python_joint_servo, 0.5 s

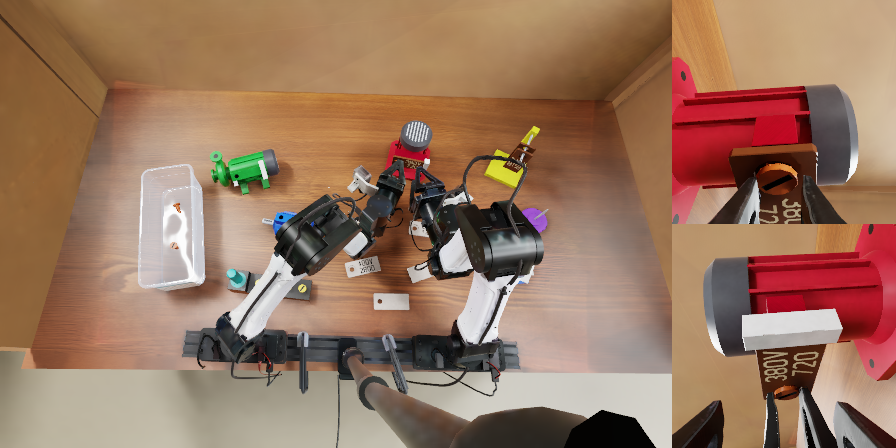R joints 10 117 23 88 -5 91, 413 -160 107, 96 26 -11, -12 1 -99, 53. L joints -47 140 66 74 -26 -87, 450 -114 96, 94 -34 -1, 0 -5 100, 18. Camera -37 23 930, 36 2 -93, 4 -100 -1
right.servo_j([0.183, 2.048, 0.400, 1.534, -0.095, 1.580])
right.gripper.move(0.053)
left.servo_j([-0.821, 2.447, 1.145, 1.293, -0.453, -1.521])
left.gripper.move(0.018)

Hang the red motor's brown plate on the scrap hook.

right.servo_j([0.188, 2.111, 0.464, 1.525, -0.065, 1.596])
right.gripper.move(0.054)
left.servo_j([-0.816, 2.469, 1.140, 1.346, -0.443, -1.703])
left.gripper.move(0.013)
